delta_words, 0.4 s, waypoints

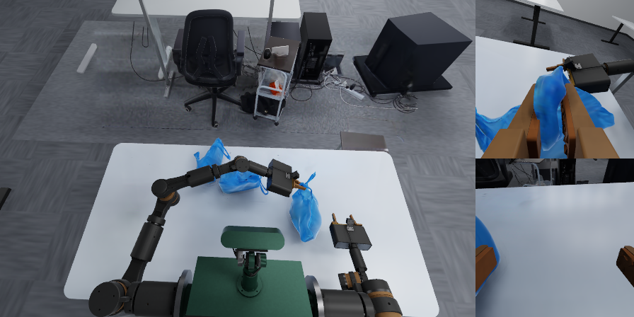R 478 1079 309, 5 37 93, 100 3 -7, 72. L 264 904 384, 92 31 -24, -15 -28 -95, 8. Camera 1210, 0 87 50, 100 0 0

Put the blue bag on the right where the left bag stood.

R right 0 tipaway 0 L left 73 up 97 away 11 ccw 1 close 8
